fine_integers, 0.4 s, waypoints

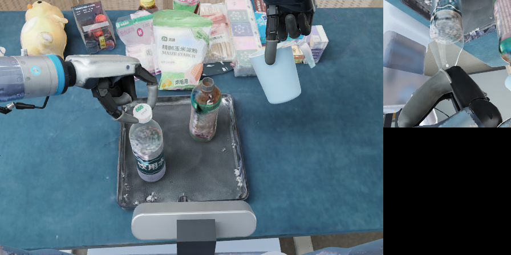R 406 -159 255, -44 34 -83, 77 -32 -55, 73, tips -32 82 122, -53 146 133, -39 71 72, -53 67 67, -67 70 56. L 294 72 232, -51 -61 -61, 77 -64 0, 29, tips 13 94 116, 36 121 144, 40 64 97, 48 68 75, 62 72 65. Camera -28 18 715, 52 -5 -85, -3 -100 4
40558,-15913,25471,-21683,-13742,2695,7280,-3191,8182,12235,-5328,14614,13257,-3875,7122,7248,-5261,6698,6661,-6677,6989,5562,29388,7245,23170,22894,10720,-11250,2884,1341,9423,11555,3627,12125,14424,3961,6407,9746,4772,6783,7451,6180,7191,6530

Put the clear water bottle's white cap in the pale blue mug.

40560,-15906,25470,-21675,-13750,2673,2558,-3228,8095,12289,-5326,14590,13261,-3875,7122,7248,-5261,6698,6661,-6677,6989,5562,29499,7351,25425,22915,10745,-11178,0,1341,9422,11558,3627,12123,14423,3961,6407,9746,4771,6783,7450,6180,7191,6530
